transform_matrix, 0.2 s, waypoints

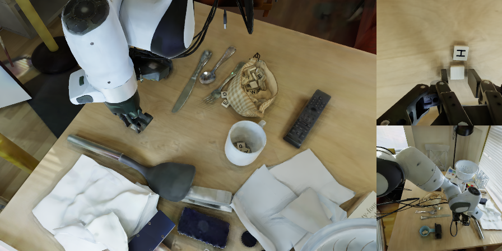R 649 -144 16, -1 0 -100, 53 85 0, 33. Camera 961 -1 596, -47 0 -88, 0 100 0
matrix: -0.847 0.532 -0.006 0.649 0.532 0.847 0.005 -0.144 0.008 0.001 -1.000 0.016; gripper: 0.033

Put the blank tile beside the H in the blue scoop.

matrix: -0.852 0.523 -0.005 0.649 0.523 0.852 -0.003 -0.144 0.003 -0.005 -1.000 0.036; gripper: 0.000
